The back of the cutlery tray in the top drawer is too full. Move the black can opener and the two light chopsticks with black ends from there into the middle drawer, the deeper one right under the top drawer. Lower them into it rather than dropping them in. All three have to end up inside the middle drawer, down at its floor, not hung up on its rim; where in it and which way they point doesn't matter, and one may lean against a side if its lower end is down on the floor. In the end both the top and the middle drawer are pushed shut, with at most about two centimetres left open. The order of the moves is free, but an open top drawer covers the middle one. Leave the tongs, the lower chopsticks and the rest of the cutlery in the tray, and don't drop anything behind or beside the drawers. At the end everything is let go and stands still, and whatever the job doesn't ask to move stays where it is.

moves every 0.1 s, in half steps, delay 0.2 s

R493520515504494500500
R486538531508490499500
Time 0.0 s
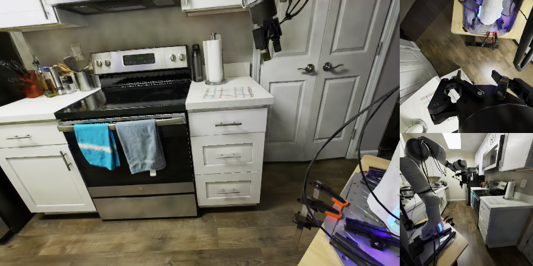C527 R565525423531595498439519423089e628450339

R478560548514484501491
R474572558518480499491
R473576562518476499493
R473576562520474499495
R471574562520474499494
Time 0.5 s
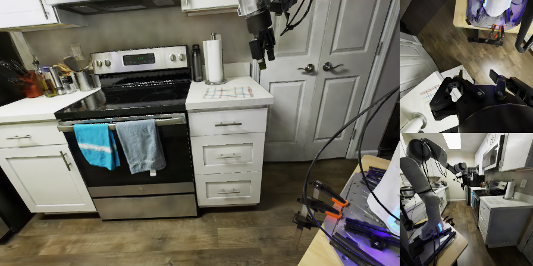C527 R563531429530595505442522421079e626450341

R471574562520474499495
R479552544514480499500
R479552544514482499494
R476552550516480499494
R472560560520478501500
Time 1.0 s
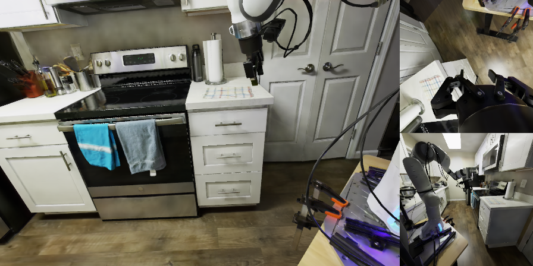C527 R557547440528594520454531417073e621451346

R481548546514482501500
R481554548514484501495
R480556554516484501495
R477564564520482501500
R482552550516486501500
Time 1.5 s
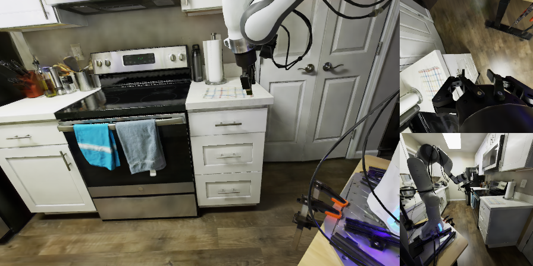C527 R553556448525592531465538415065e617451351

R480556550516486501494
R478558556516484503494
R475564564520482502495
R482550550514488503500
R480556550514488503495
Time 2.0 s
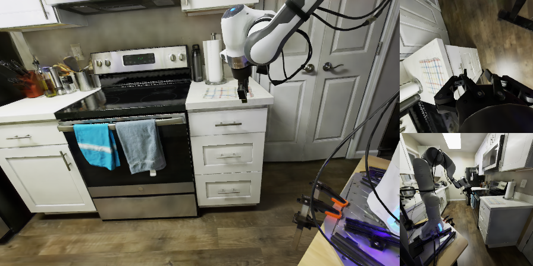C527 R549567457521588543475547416056e612453358

R474556556516484503495
R469562567518482503500
R474548556514486503500
R470554560514486503494
R467554567516484505494
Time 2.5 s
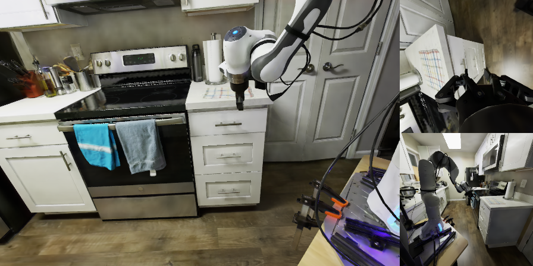C527 R546578464516584553484555418051e606457366

R461562573518482505495
R468550559514488503500
R466554559514488503494
R462550559514486503494
R462548559516484505500
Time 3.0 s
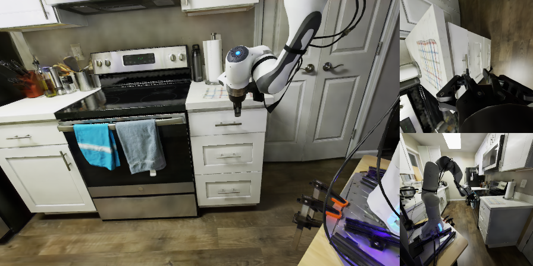C527 R543589473510579560491561421045e600463375

R466544555514486505500
R471536546510490503500
R471528540508492503500
R473520536508492503500
R474514532508494503500
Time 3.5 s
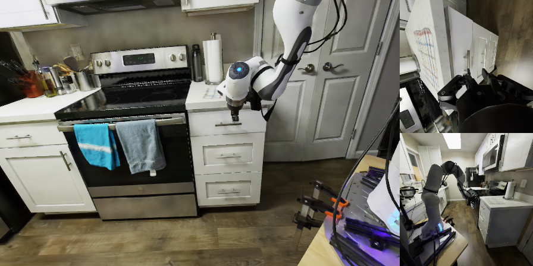C527 R540597479505575566497566425039e594469381

R478514530508494503500
R480512526506494504500
R480512526506494504500
R482512525506494504500
R484508523506496504500
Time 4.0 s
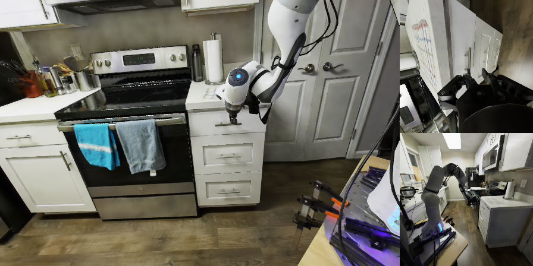C527 R537601483503573569500569427039e591473385

R485504519504496504500
R485500515
R487498513
R489496511
R489496511
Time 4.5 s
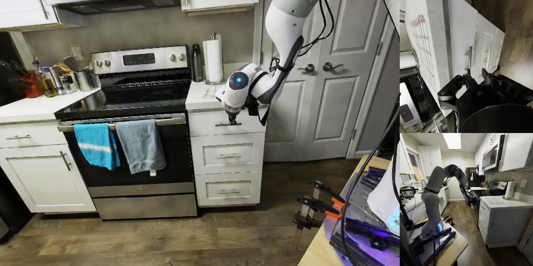C527 R536603485501572570501570428039e590474386

R491496509
R494498506
R496500504
hold
hold
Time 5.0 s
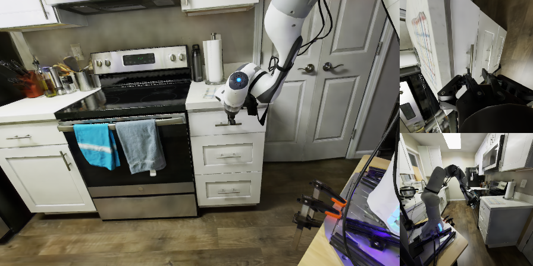C527 R535602486500571571501571429039e589475386

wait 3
R503518520
R505536542500502500500
R505556562
R504570574498504500500
R501564566
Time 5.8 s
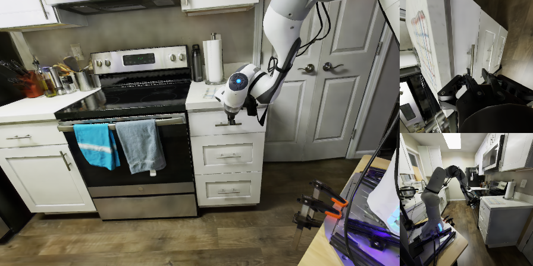C527 R535603488500570571501571430039e589476387

R499562564
R497558562
R496552558
R496550556
R495536540
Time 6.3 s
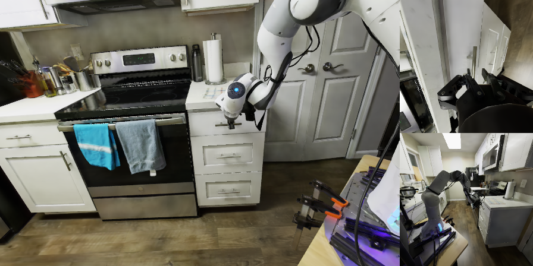C527 R537615499502571571500571429039e585488396

R496522528
R495508516
R497500510
R498498506
R500498504
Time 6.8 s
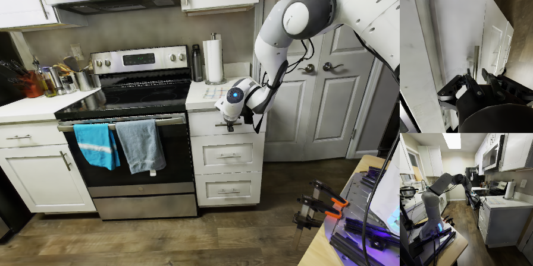C527 R536620505501570571499571430039e584494400

R502500504498500500461
R502502502498502500461
R502502500498502500464
R498504496498502500474
R498502496500500500484
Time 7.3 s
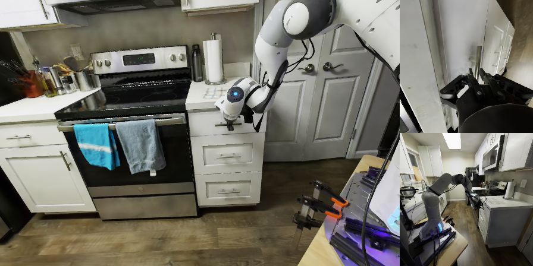C527 R536620506501571571500571429022e585495400

R500494498500502500487
R500494498500502500487
R500494498500502500487
R500494498
R500494498
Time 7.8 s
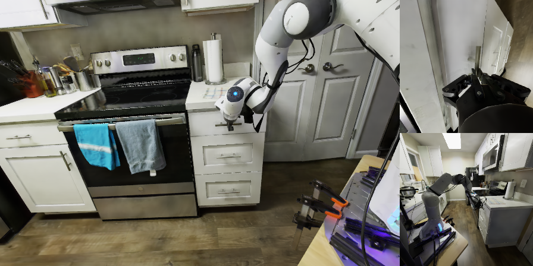C527 R536620506501571570500570429013e585494401

R500494498
R500494498
R498494472
R498494444
R498494414
R497494386
R497494382
R498494368
R498494362
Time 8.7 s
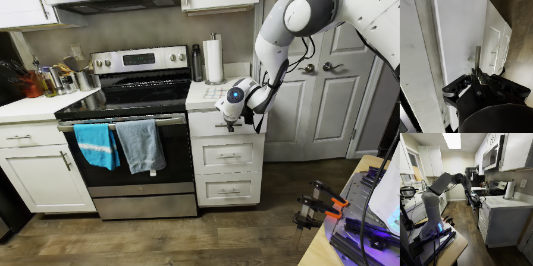C527 R536620501502571570499570429013e584492399

R497494356
R497494380
R497494378
R497492378
R496492370
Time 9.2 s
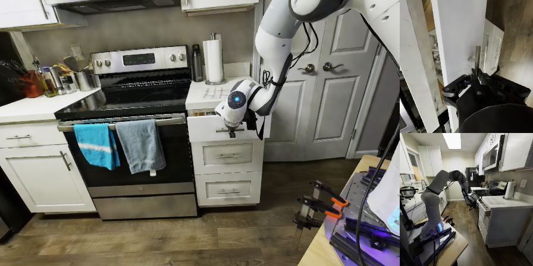C527 R536620485503571570499570429013e583485392

R496492390
R495492386
R495492382
R495492374
R496492394502496504490
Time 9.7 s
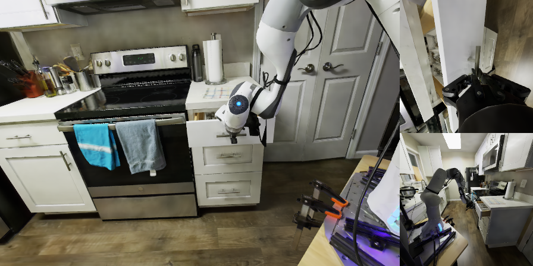C527 R536620470503572570499570428013e583479386

R496492388502496504490
R495492386502496504490
R495492378502496504490
R494492398502496504490
R494492392
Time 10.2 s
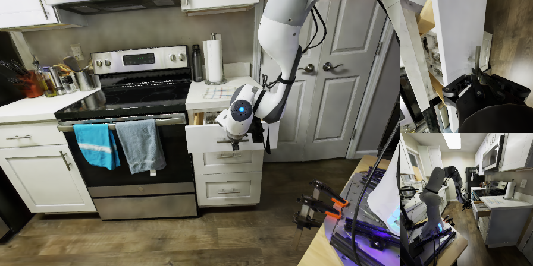C527 R536620455503572570500570428013e583475380

R496492388
R495492380
R495492400
R494492396
R494492392
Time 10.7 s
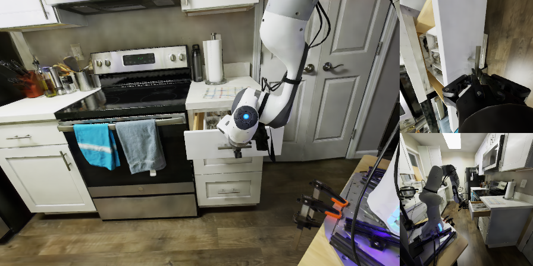C527 R536620440503572570500570428013e583472374

R493492386
R495492404
R495492400
R494492396502498506490
R494490390502498506490
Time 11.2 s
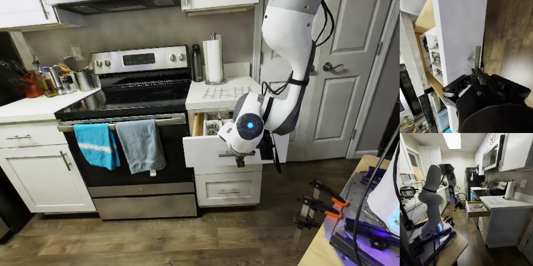C527 R536620425503572570500570428013e583469369

R493490410502498506490
R493490404502498506490
R493490402502498506490
R492490394504498506490
R494490414504498506490
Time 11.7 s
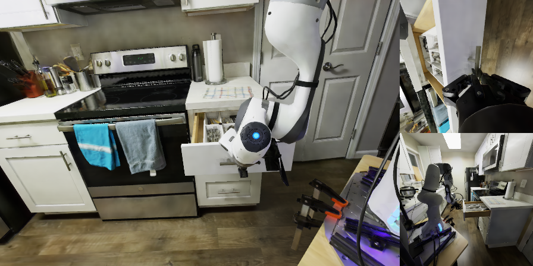C527 R536620410503572569500570428013e583467363

R492490416504498506490
R492490424504498506490
R493490432504498506490
R492490440504498506490
R492490448504498506490
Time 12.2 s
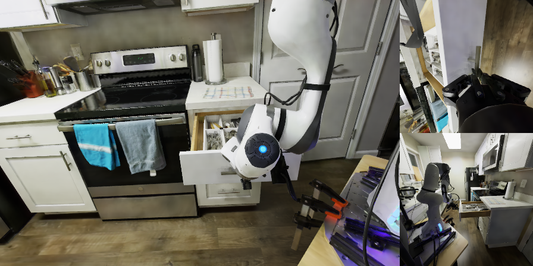C527 R536620395503572569500570428013e582466358

R493490456504498506490
R493490464504498506490
R492490471504498506490
R492490473504498506490
R492490475504498506490
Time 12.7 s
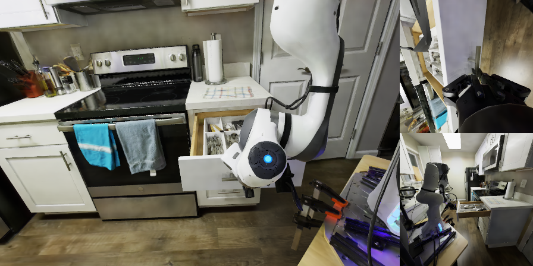C527 R536620387503572569500570428013e581466355

R492490473504498506490
R492490475504498506490
R492490475504498506490
R492490477504498506490
R492490477504498506527
R492490477504498506527
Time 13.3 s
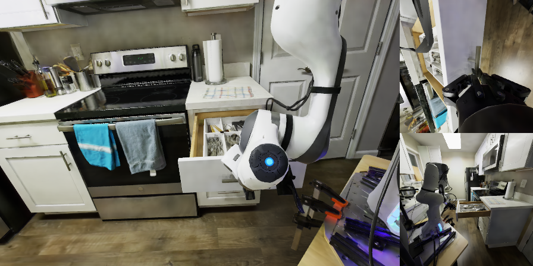C527 R536620385503572569500570428013e581466354

R492490477504498506527
R499490488504500504518
R504492502504502504509
R507492516
R509494519
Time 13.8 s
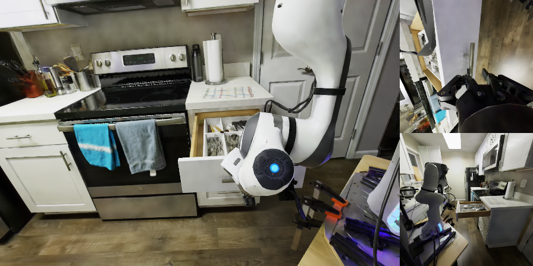C527 R533620380500572570500570428041e581466352

R509496515
R509498511
R507500508
R504500506
hold
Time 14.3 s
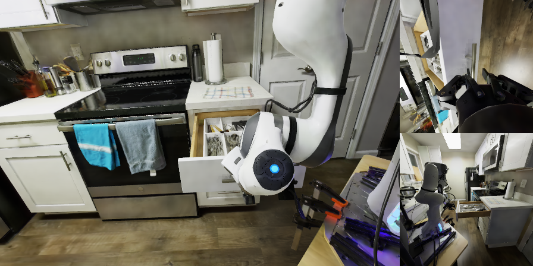C527 R534619382501570571499571430041e581466352

hold
hold
R498502498
R496502498
R498502498
R498502498
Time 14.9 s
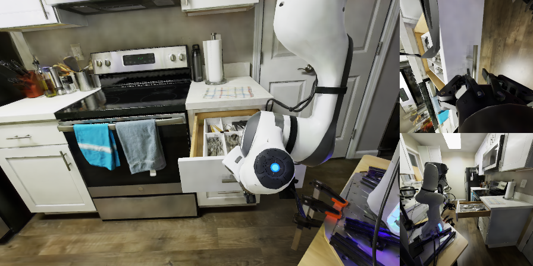C527 R535619382501570571499571430041e581465352

hold
hold
hold
hold
hold
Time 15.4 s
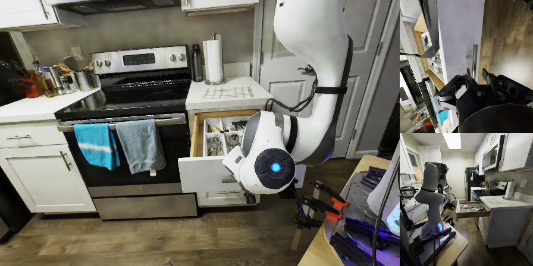C527 R535619382501570571499571430041e582465352

hold
R500478478
R499456456
R502416452498506504500
R507382453496510506500
R513352481493518513500
R519338507491522519500
R529340540488526523500
